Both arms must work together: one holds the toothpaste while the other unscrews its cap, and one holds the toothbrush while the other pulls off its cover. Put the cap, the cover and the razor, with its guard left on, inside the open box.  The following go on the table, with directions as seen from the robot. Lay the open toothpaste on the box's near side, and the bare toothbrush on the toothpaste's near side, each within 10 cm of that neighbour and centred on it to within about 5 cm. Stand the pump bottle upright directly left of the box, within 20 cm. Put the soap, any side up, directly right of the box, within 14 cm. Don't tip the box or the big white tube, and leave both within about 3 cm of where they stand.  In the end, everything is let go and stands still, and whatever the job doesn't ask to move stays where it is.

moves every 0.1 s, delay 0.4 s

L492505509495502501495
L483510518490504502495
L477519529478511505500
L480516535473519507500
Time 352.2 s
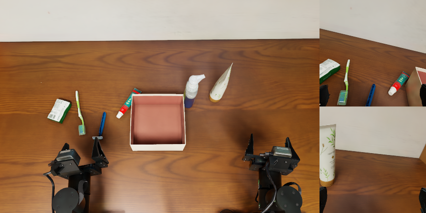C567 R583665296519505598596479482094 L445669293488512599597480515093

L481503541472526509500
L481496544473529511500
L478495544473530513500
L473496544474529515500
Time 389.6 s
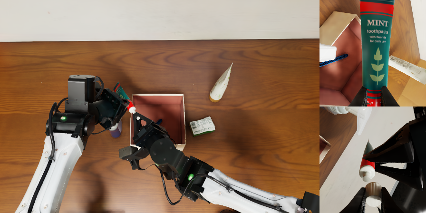C567 R486658308448526581452412497016 L477664322548571552544429555014

L501498501
L501498501
L501498501
L500498501
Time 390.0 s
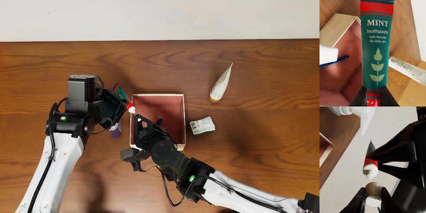C567 R486659308448527581451413497016 L477664322548571552544429556014

L501498501
L501498501
R511505497495503500490 L501498501
R522511494490506499490 L501498501
R532516496482512501490 L501498501
R537517501477518504490 L501498501
R539520508470524505490 L504491491501504502490
R537514516467529508490 L507484481502508504490
R525507526466533511490 L507475469506516509490
R515515532464533511490 L509464461511523512490
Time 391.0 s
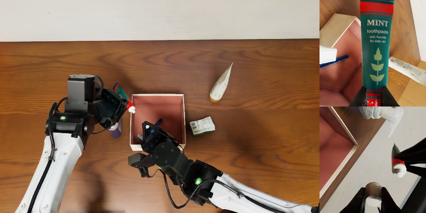C567 R496669303457549576441421517016 L477664322548570552544429555014

R505525538461533509490 L500466454515532516490
R499529541460533508490 L493474449517538518490
R491531545462532508490 L503485450518544519490
R488535547464531507490 L515490455520549519490
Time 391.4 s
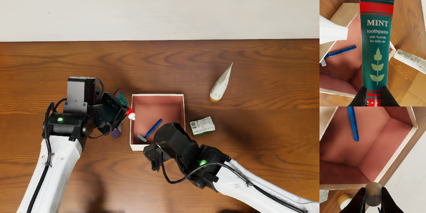C567 R512677308485579560449442564016 L478660312548576544554435554014

R487544538470526507490 L531501467520551518490
R487551530477521507490 L539512475519552518490
R489549515486513506490 L531530481517550517490
R490544509494508505490 L522545485515549517490
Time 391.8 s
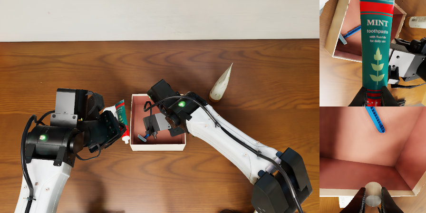C567 R515688320504598520476482595016 L479654295550581532579443522014

R493534505498505504490 L512559485513549516490
R498531500497503502490 L508565483512551516490
R501527497495503500490 L504567482512552514490
R502522497496502500490 L503568481512554512490
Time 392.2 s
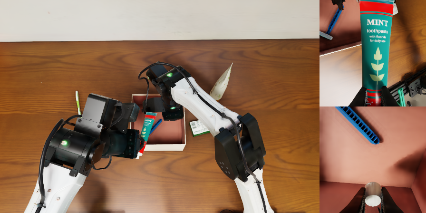C567 R513703327503600501492499600016 L492658288552583519584456468014

R501517498496502500490 L501570479510553509490
R501515499497502500490 L500570479509552508490
R501513500497502500490 L499567478507546506490
R501513500497502500490 L498563478506541504490
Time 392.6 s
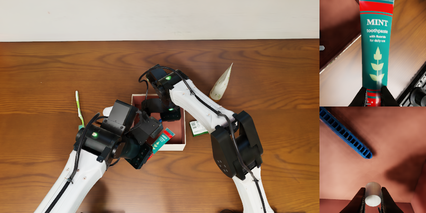C567 R512707328501600502493498600016 L496678284546589504562471427014

R501512500497502500490 L497554480504531503490
R501507501 L495548481502524503490
R500501503 L495537484501515502490
R499497504 L494531485499509502490
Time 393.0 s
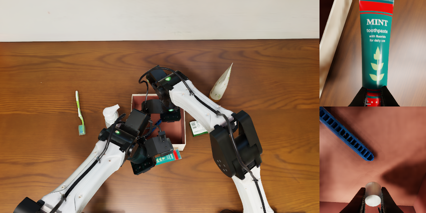C567 R512709327502600500493500600016 L498698281540591492524481405014

R499497503 L494521486498506502490
R498497503 L494515486498504503490
R498497503 L494511487498503502490
R499498503 L494510487498503502490
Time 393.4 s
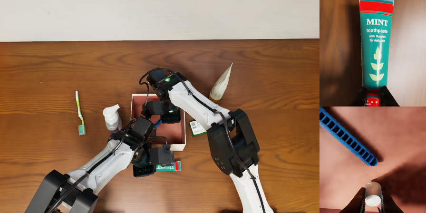C567 R512712327502600498494503600016 L498709280538592489507485401014

L494509488498503502490
L494509488498502502490
L495507490498502502490
L497505494
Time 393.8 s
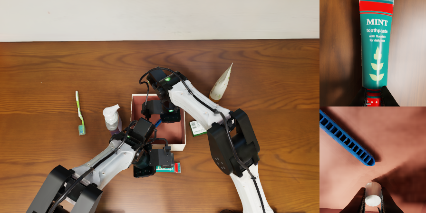C567 R512711327501600498495502600016 L498710279537592488506485401014

L499502498
hold
hold
hold
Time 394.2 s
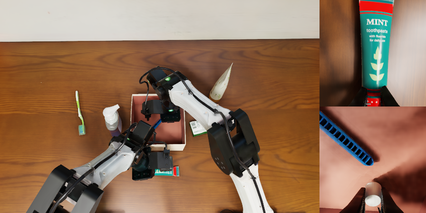C567 R512711327501600498495502600016 L497712276536592485504483402014

R500500500500500500525 L500500499500500500526
R500499500500500500525 L500500499500500500526
R500499500500500500519 L500485500500499500519
L500470500
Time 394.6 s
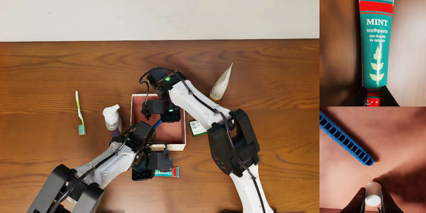C567 R512711327501600498495502600016 L497712276535592485504483402014

L499446506501493500500
L502427517505487499500
L491421527506479501500
L478423530504472503500
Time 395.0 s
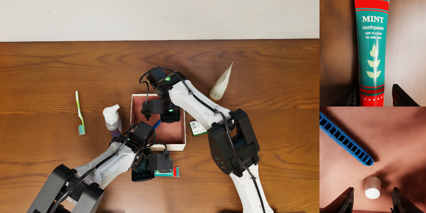C567 R512711327501600498495502600040 L495711273533592480504478403038

R500485500 L457440538503466505500
R500471499 L444454542502463507500
R498451496 L433471543501462509500
R497436492503500502500 L430482544500461510500
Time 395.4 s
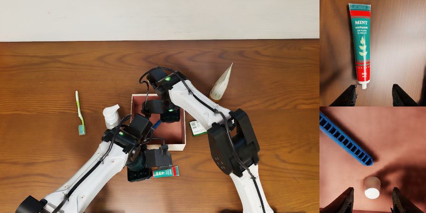C567 R512711327501600499495502600040 L492689275532593484519477405038

R493427479506503515500 L429490547499460511500
R489419467509506528500 L430494548497459511500
R488426448507509539500 L433494553496458511500
R488443437504510545500 L436493556496457511500
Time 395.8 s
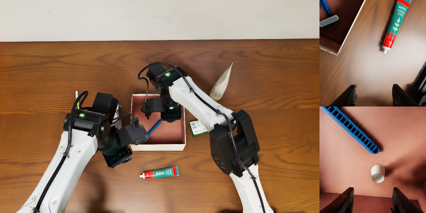C567 R513703325505600494495507600040 L472679288529596496557479421038

R491466429499510547500 L441494561496457512500
R491480423495509547500 L444494563496457512500
R491486420494508545500 L447497566496459511500
R491488418493507543500 L448501567496460511500
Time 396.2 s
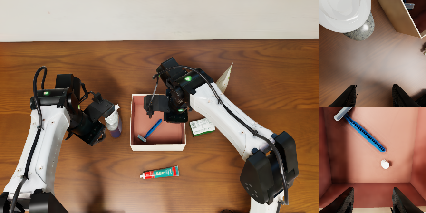C567 R510679316469594510502490599040 L450679305520598501586483453038

R493492426491505533500 L452513560497464510500
R495498434488503524500 L457524553498467509500
R497503457489502513500 L467530532498473508500
R500505475491501506500 L476531518499478507500
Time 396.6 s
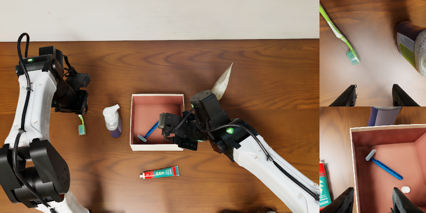C567 R508673297428566522517487598040 L435680326510599500599490489038

R501506487494501502500 L484516509501485505500
R501505489496500501500 L488506502500490504500
R502505490 L490503498499493502500
R502505490 L490503498499495502500
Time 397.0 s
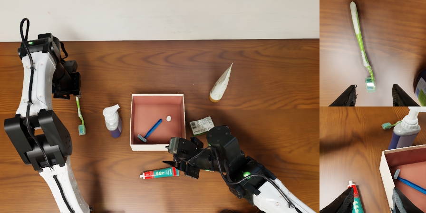C567 R507671283417552520521498598040 L426691340504600498599496515038

R501504492 L491503498499496502500
R500502495 L491503498499496502500
R500500498 L492503497499497502500
L494503498
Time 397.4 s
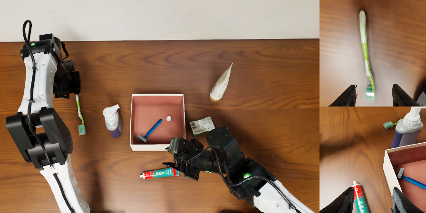C567 R507672282417552519522501597040 L425692341503600499598498520038

L497502499
hold
hold
hold
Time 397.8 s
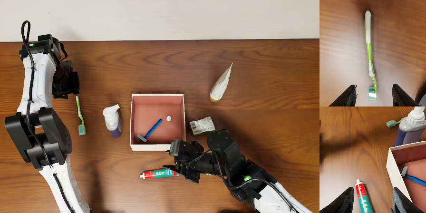C567 R507672280416552518522501598040 L423693340501600499597499523038

hold
hold
L499511500500500500495
L499523500500499500495
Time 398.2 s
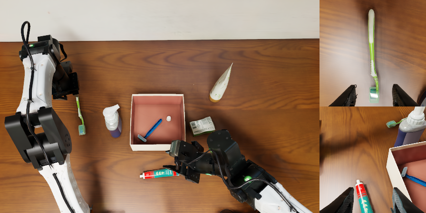C567 R507672280416552518522501598040 L423693340501600498597500523038

L499536497
L499541495
L499540494
L500536493497499499500
L500526495
L500519496
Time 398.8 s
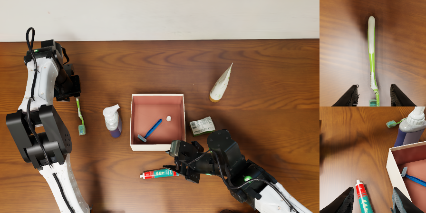C567 R507672280416552518522501598040 L422704341500600500597500523034

L500510497
L500505497
L500502498
L500502498
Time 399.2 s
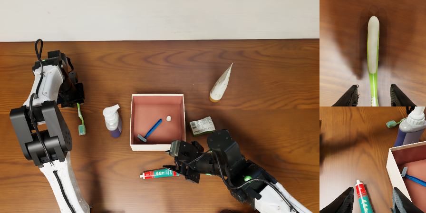C567 R507672280416552518522501598040 L422713341501600499597500524034

L500501498
hold
hold
hold
hold
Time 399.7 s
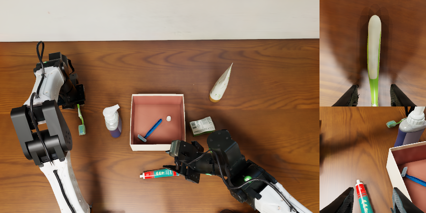C567 R507672280416552518522501598040 L422714340501600498597500524034

R500500500500500500522 L501500500500500500465
R500501500500500500522 L501500500500500500465
R500500500500500500511 L501499501500500500488
L500499501500500500494
L501483501500500500494
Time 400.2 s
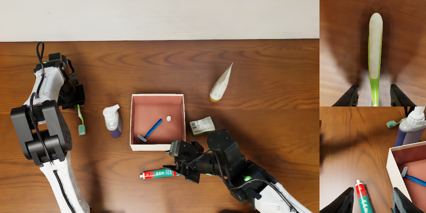C567 R507672280416552518522501598051 L422714340501600498597500524011

L501467501500499499494
L502443497499492497494
L503423497501486496494
L510424479501477495494
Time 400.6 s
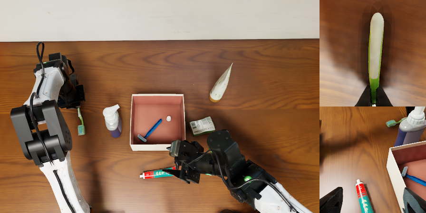C567 R507672280416552518522501598061 L422714339501600497597500525006

L518429462501471493494
L529446443498466491494
L537465432495462488494
L548481432492460487494
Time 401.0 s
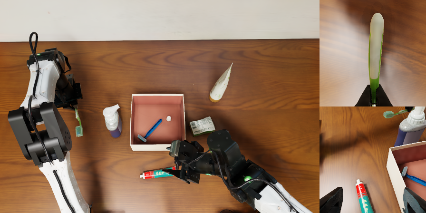C567 R507672280416552518522501598061 L424701332506599486594500535006

L557486439492458486494
L568487451492459487494
L578486458492459487494
L582491466493464487494
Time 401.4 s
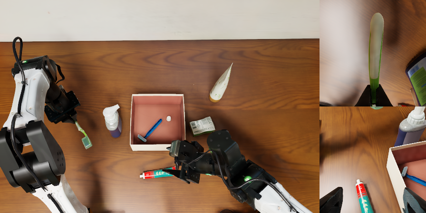C567 R507672280416552518522501598061 L434689309520596480576498565006

L580495469493466487494
L562505478494472489494
L546512484493477490494
R488506502 L527507491494484493494
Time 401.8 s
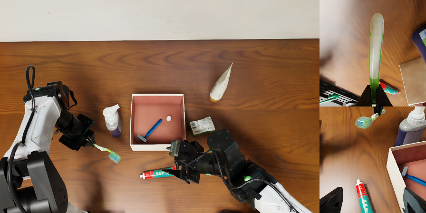C567 R507672280416552518522501598061 L455689292536592482546499589006

R476512505 L517498494496491495494
R470521506 L511492499500495496494
R471526508497503497500 L509492501502498496494
R477520509498504498500 L508492500502499497494
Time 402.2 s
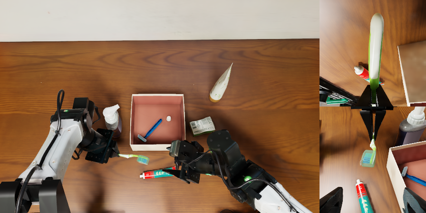C567 R506671280415550518521500598061 L470695286545588486524503597006

R482515509498504498500 L508491501503500497494
R489507508499504498500 L506493500503501497494
R493501507500504499500 L504496500
R495495508501503500500 L502499500
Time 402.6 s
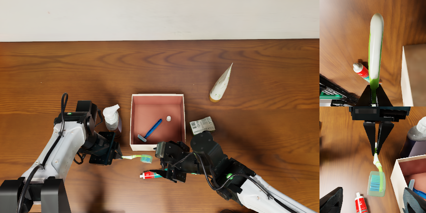C567 R496678281415550515518500598061 L471695286547587486520505598006

R495495508501503501500
R495495508
R496495507
R496496506
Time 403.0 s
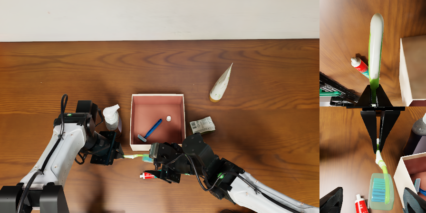C567 R494681281416552516519501598061 L472693286549586488520502598006

R497496504
R498498502
hold
hold
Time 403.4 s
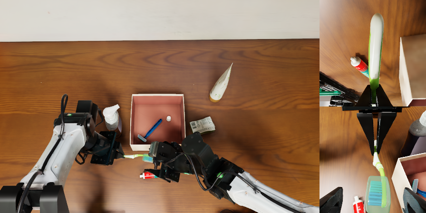C567 R493680282416552517521501598061 L473693286549586488520502598006

hold
R501499500500500500460
R502499499500500500460
R502499499500500500460
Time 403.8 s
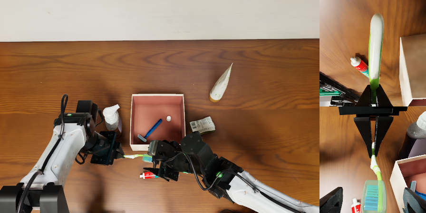C567 R493680282416551518522501598061 L473693286549586488520502598006

R502499499500500500478
R502499499500500500481
R502499499500500500481
R506497498500500500481
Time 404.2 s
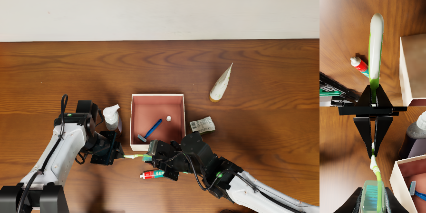C567 R493680283416551518522501598020 L473693286549586488521501598006

R509495497
R516491495
R520488494 L497501500
R524486493 L495502500499498503494
R527485492 L489504501499498506494
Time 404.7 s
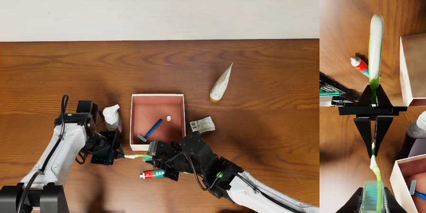C567 R494679282416552518522501598020 L473693286550586488522501598006

R528484492501498502490 L484507502499497508494
R524486491502497502490 L488505501500499506494
R520491491502496502490 L493503500500500504494
R518495490500496500490
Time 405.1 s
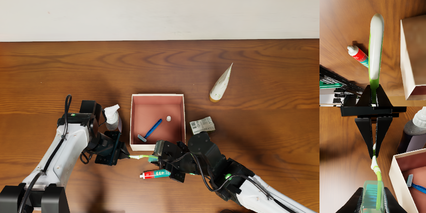C567 R500675281418553519524502597020 L476692286554583488522500598006

R512500492500496500490 L502499500
R506501494501497501490 L503498500
R502502495501497501490 L503498500
R502503496 L503498500
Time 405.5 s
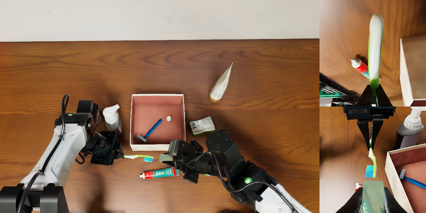C567 R508670280417552520524501597020 L472694286547587488521502598006

R502505496 L503498501
R502505496 L503499500
R502505497 L503499500
R502506497 L502499500
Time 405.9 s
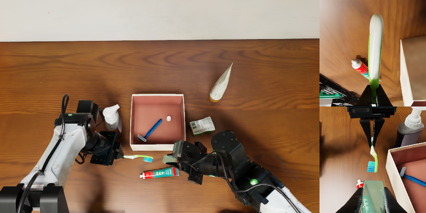C567 R508669279416551519523501597020 L472694286547588488521502598006

R502505498
R501503499
hold
hold
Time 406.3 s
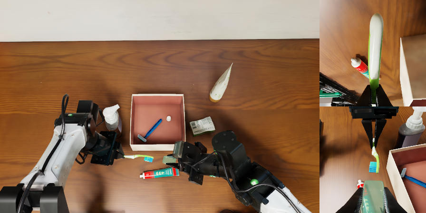C567 R509669279416551518521501598020 L473693286548587488521501598006

R500503509499500498490 L501500493502507501494
R499505519499500496490 L503501486505514502494
R492510534498500492490 L504501481509524503494
R484508546499499490490 L505500478512531504494
R476509559500499485490 L504501476514539505494
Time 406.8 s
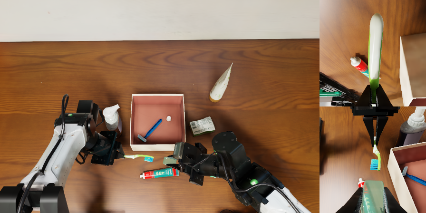C567 R509670279416551518521501598020 L473693286549587488522501598006

R474514567499499481490 L503502474515544505494
R473519575500500477490 L504503475516549505494
R473522579501500475490 L504503476517552505494
R474527577503500476490 L504503477517554505494
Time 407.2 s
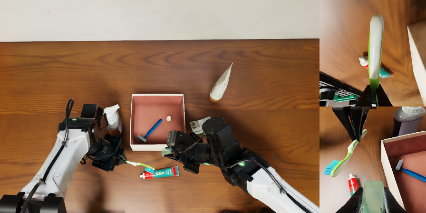C567 R506677290423562512521506598020 L475693281545588485545492589006

R475530575504499478490 L504503478517554505494
R482537555504499484490 L505503481517554505494
R486543538504499488490 L506503484516554505494
R493543519503499492490 L508503488516555504494
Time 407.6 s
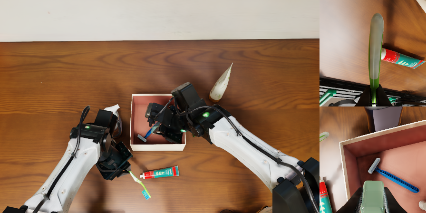C567 R497686313442581507522508597020 L479693273535592481582481554006

R493539512503499496490 L509503492515555504494
R494530506503499497490 L511502497515555504494
R497529499500499497490 L513501502515555503494
R500526495498499496490 L517501508516555502494
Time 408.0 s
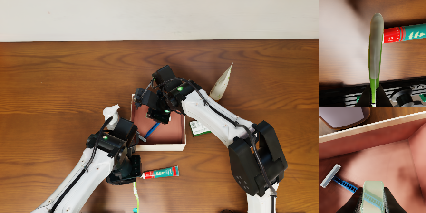C567 R493699326453588507522504597020 L484694267522595480597478501006

R500522494498499496490 L521500513516555502494
R500517495498499496490 L523500512515555502494
R499514496499500496490 L525502512515556502494
R499514496498500497490 L526506509514554502494
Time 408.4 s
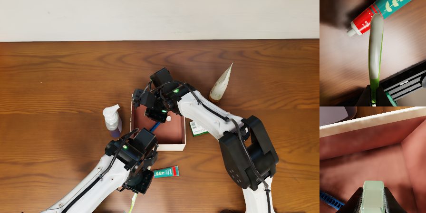C567 R492704329452587510522500598020 L489695263511598482583481447006

R499514495498500497490 L527509507514553502494
R499512496498500497490 L529519500511539503494
R500507498 L530527495508525503494
R500502500 L522532494505513503494
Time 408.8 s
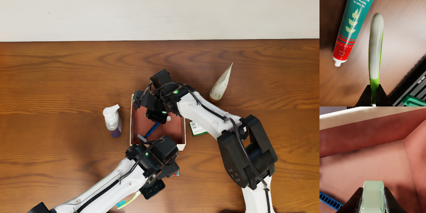C567 R492705329453588510522500598020 L496697264503599489542489410006

L513533495504506503494
L502529497503502504494
L496525498502501505494
R499498501 L495516500502500504494
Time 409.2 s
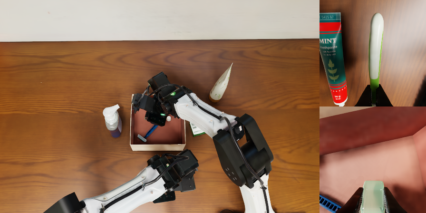C567 R492709328455589509521501598020 L507705262503600496510496401006

R499498501 L496509500502500504494
R499498502 L497505501502501503494
R499498502 L497505501502501503494
R499498502 L497505501502501503494
